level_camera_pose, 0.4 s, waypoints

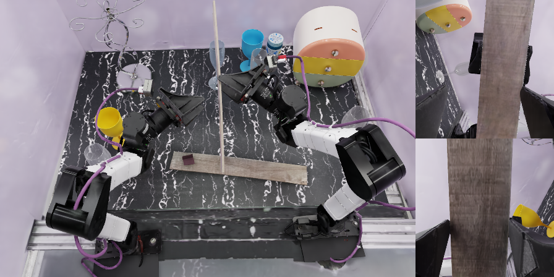R 23 655 534, -79 -27 56, -3 92 40, 69. L -48 700 491, 74 -17 65, 5 -95 -31, 90. Camera 962, -3 88 47, 100 3 0
R506664384421473556497592540069 L488675373574483565505405469090

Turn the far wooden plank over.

R505665384421475556498592539050 L489670373574477563504408462090
